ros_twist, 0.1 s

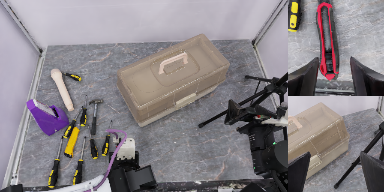R 259 -260 307, 99 -13 -3, -13 -97 -20, 82. L 140 119 54, 62 9 -78, 3 -100 -10, 49. Camera 28 37 842, 45 0 -89, -3 -100 -1

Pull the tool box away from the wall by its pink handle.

right_twist: {linear: {x: 0.076, y: 0.081, z: -0.001}, angular: {x: 0.60, y: 0.35, z: 0.06}}
right_gripper: {position: 0.076}
left_twist: {linear: {x: -0.002, y: -0.075, z: 0.017}, angular: {x: 0.56, y: -0.31, z: -0.41}}
left_gripper: {position: 0.056}
